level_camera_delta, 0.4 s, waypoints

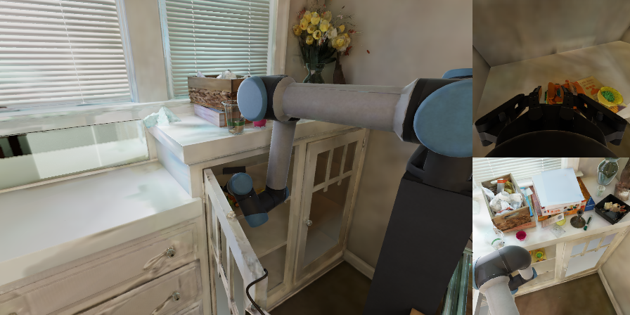R -22 550 967, -14 55 83, 99 -1 17, 43. Camera 637, 0 38 93, 100 0 0

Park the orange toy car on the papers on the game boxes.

R497515520500500500498
